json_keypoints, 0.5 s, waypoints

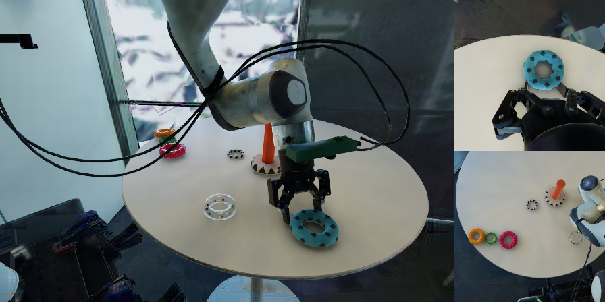R 578 -222 6, -16 -38 -91, -92 38 0, 78. Camera 190 -439 394, 55 70 -46, 78 -63 -2
{"arm": {"points": [596.7, -177.2, 115.3, 623.1, -241.1, 5.8, 532.9, -203.7, 5.7]}}

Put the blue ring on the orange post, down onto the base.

{"arm": {"points": [596.1, -178.9, 115.3, 614.9, -239.7, 5.7, 539.6, -208.3, 5.7]}}
